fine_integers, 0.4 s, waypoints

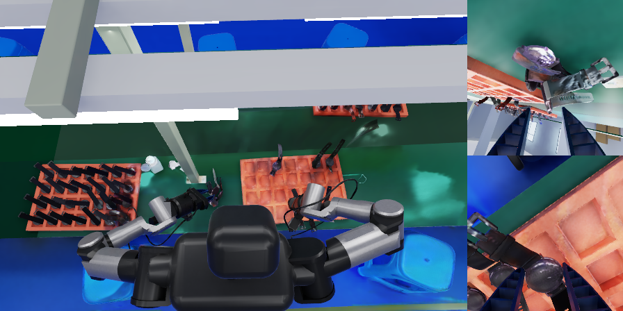R 224 -306 58, 2 0 -100, 53 85 1, 44. L 309 104 82, 43 -58 -69, 63 74 -24, 37. Camera 28 -13 1344, 35 0 -94, -2 -100 -1
22394,-30586,5829,8645,29959,26,4391,30913,10447,8187,7219,23131,-6170,3718

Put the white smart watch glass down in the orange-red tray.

22089,-30505,3886,8520,29988,29,0,31985,9094,6120,7301,23157,-6120,3288
